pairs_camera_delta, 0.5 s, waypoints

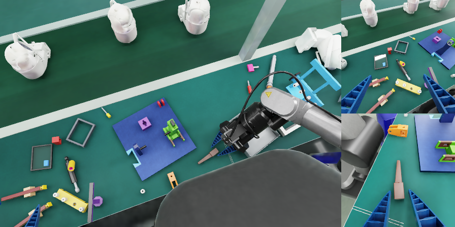R 173 133 861, -57 63 53, -60 -76 26, 34. L -393 244 594, 7 -57 82, 100 6 -4, 101. Camera 878, 0 -33 -94

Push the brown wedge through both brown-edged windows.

R: position x=-5 y=+7 z=+6 rotation rx=-0.1 ry=+0.2 rz=+0.0 grip=-3
